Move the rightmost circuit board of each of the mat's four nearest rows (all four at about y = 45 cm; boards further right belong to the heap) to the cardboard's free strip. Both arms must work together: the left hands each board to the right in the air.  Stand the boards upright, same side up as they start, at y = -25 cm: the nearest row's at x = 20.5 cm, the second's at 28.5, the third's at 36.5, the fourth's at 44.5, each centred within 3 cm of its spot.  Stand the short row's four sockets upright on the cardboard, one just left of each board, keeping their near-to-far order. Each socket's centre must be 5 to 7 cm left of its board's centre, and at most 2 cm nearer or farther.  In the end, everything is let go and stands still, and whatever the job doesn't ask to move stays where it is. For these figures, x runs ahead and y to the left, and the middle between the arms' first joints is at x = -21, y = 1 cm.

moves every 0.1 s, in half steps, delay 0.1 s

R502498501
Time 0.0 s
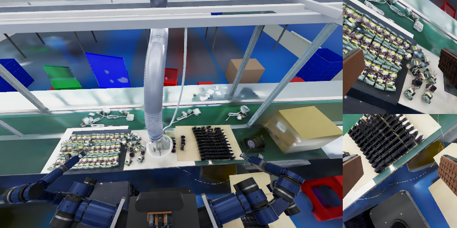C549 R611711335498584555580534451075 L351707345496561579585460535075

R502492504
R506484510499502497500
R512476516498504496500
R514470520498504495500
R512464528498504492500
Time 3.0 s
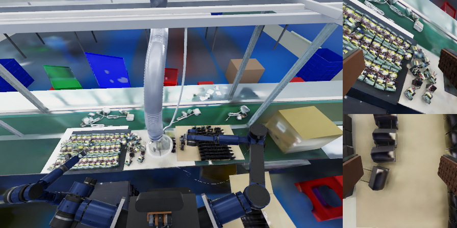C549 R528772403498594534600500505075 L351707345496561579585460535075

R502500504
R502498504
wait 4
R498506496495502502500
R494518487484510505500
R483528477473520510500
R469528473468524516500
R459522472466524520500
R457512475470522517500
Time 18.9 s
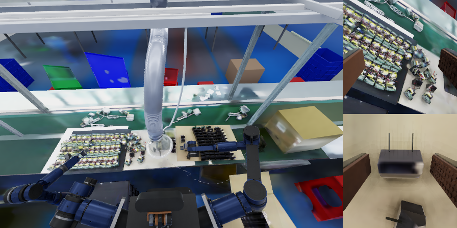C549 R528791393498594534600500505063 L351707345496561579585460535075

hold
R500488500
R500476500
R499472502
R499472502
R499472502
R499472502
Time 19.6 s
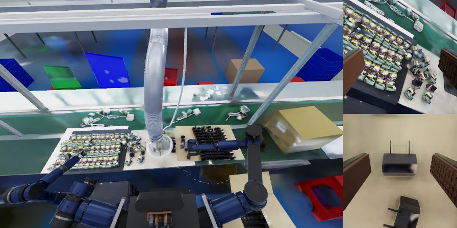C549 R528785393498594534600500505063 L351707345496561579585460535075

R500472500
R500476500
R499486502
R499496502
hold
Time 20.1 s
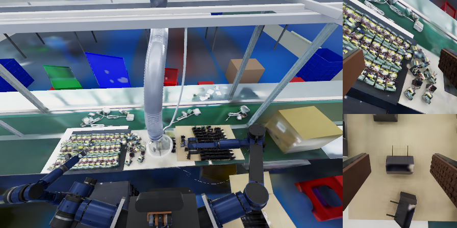C549 R528780393498594534600500505063 L351707345496561579585460535075

hold
R489500531506500501500
R468502597520502502500
R456504634527504501500
R464504599521502500500
R484504537510500499500
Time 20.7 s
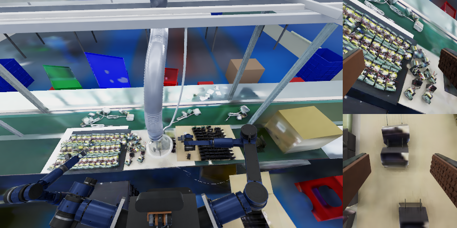C549 R522780413498588548600500503063 L351707345496561579585460535075

R495502504
hold
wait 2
R500524500
R500568500
R500576496
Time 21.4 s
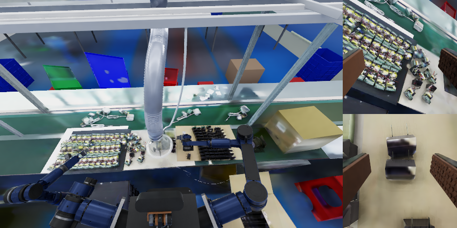C549 R521784416498586550600500503063 L351707345496561579585460535075

R501540494
R501510498
hold
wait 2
R498500499500500500495
R500500500500500500495
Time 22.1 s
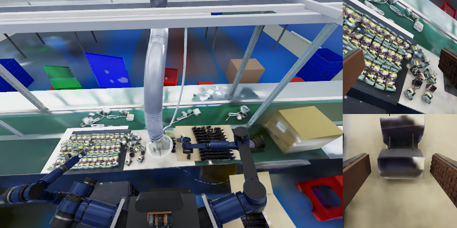C549 R521792416499587550600500503063 L351707345496561579585460535075

R500500500500500500491
R500500500500500500491
R500500500500500500491
R500500500500500500491
R500500500500500500491
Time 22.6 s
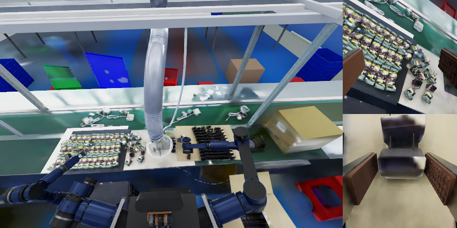C549 R521792416499587550600500503049 L351707345496561579585460535075

R500500500500500500491
R500500500500500500491
R500500500500500500491
R500500500500500500495
R500500500500500500495
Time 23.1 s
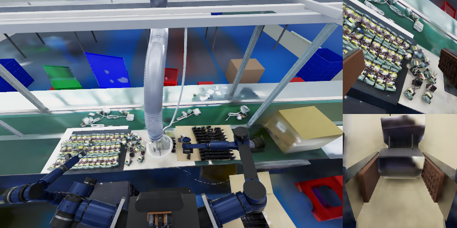C549 R521792416499587550600500503040 L351707345496561579585460535075

R499488497500500500495
R500476496500500500506
R500472496
R499482497
R500494500
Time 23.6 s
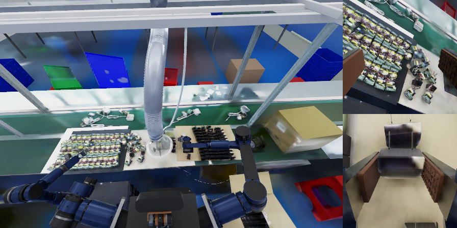C549 R521788415498587550600500503040 L351707345496561579585460535075

hold
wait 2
R510510494
R532526484500498500500
R538528482500496500500
R521514491
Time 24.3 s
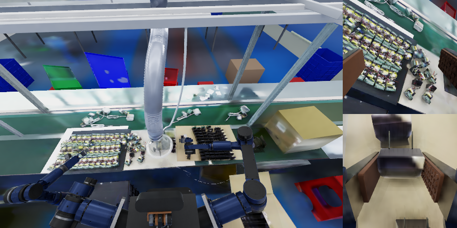C549 R525790413498587550600500505040 L351707345496561579585460535075

R505504498
hold
hold
hold
R500500500500500500525
R500500500500500500525
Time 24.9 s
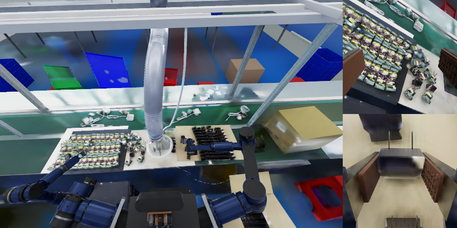C549 R526791412498587550600500505040 L351707345496561579585460535075

R500500500500500500518
hold
hold
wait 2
R502488501
R500476500
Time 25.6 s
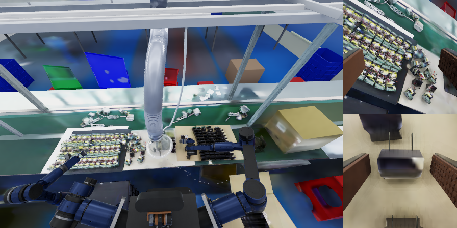C549 R526791412497587550600500505063 L351707345496561579585460535075

R500472500
R500472500
R499472502
R499472502
R502472501
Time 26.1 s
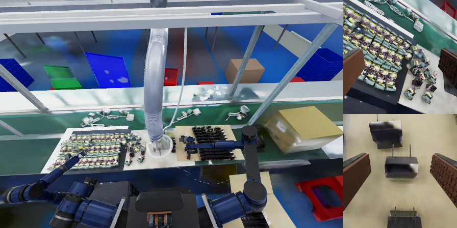C549 R526784412497587550600500505063 L351707345496561579585460535075

R500474500
R499486502
hold
hold
hold
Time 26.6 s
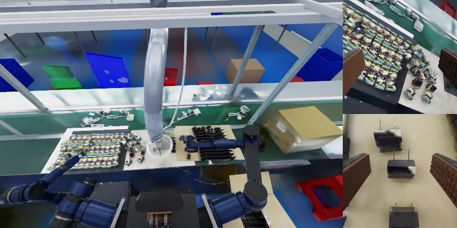C549 R526780412497586550600500505063 L351707345496561579585460535075

R494502515498496499500
R478504552498488499500
R468500576500486500500
R474498561502490501500
R488500525
hold
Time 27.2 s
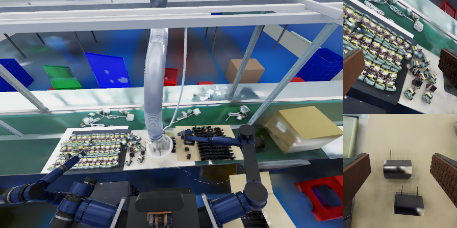C549 R521780425493587550599500514063 L351707345496561579585460535075

hold
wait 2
R499524502
R496568502
R496576500
R498540495
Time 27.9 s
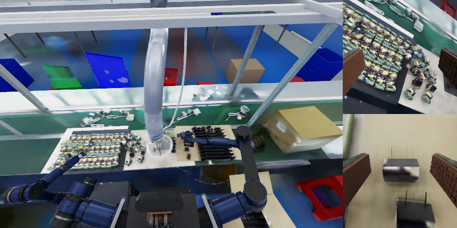C549 R520789426493586550599500514063 L351707345496561579585460535075

R499510497
hold
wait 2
R500500500500498500495
R500500500500498500495
R500500500500500500491
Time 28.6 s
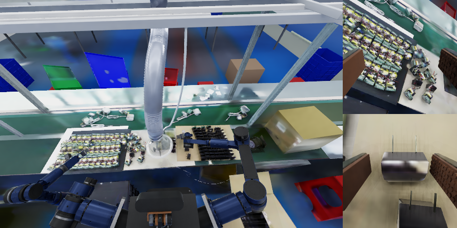C549 R520792426493587549599500515061 L351707345496561579585460535075

R500500500500500500491
R500500500500500500491
R500500500500500500491
R500500500500500500491
R500500500500500500491
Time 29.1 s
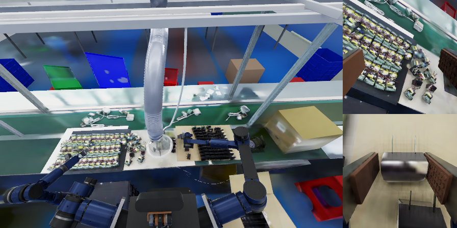C549 R520792426493587549599500515045 L351707345496561579585460535075

R500500500500500500491
R500500500500500500491
R500500500500500500495
R500500500500500500495
R500488500500500500495
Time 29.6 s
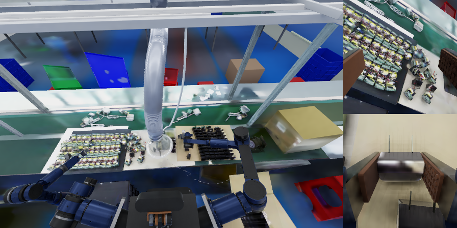C549 R520792426493587549599500515040 L351707345496561579585460535075

R500476500500500500506
R502472501
R500484500
R499494502
hold
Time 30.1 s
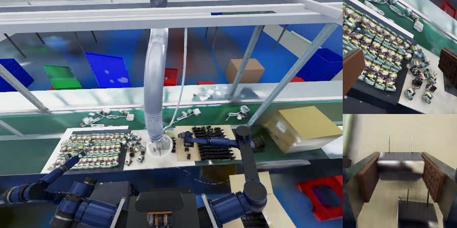C549 R520787426493586550599500515040 L351707345496561579585460535075

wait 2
R505510515500506500500
R517526539500516500500
R518528538499518502500
R507514516499508502500
R501502503
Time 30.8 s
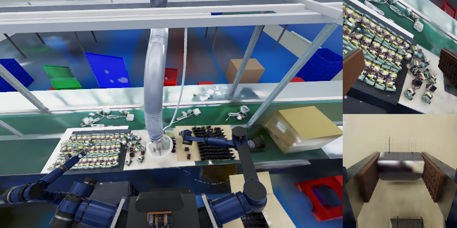C549 R523791432497586550600500505040 L351707345496561579585460535075

hold
hold
hold
R500500500500500500525
R500500500500500500525
R500500500500500500518
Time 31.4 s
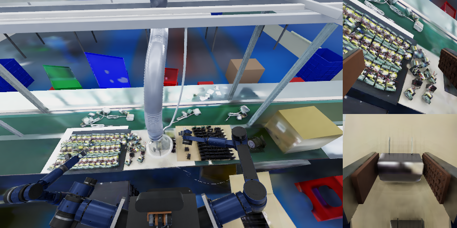C549 R523791432497587550600500505053 L351707345496561579585460535075

hold
hold
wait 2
R500492500 L500500500503472463500
R500484500 L500500500503446430500
R499488502 L502498501501468457500
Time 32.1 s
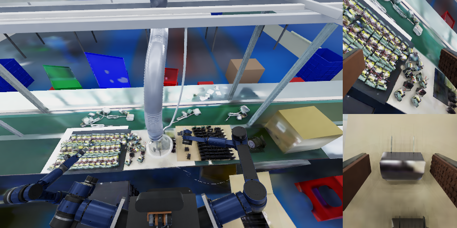C549 R523790432497587550600501505063 L351707345496560580568443546075

R502488501 L498502499500470463500
R500484500 L500500500503456442500
R499486502 L500502500503464451500
R500488500 L501496503504466456500
R500488500 L500500500502464455500
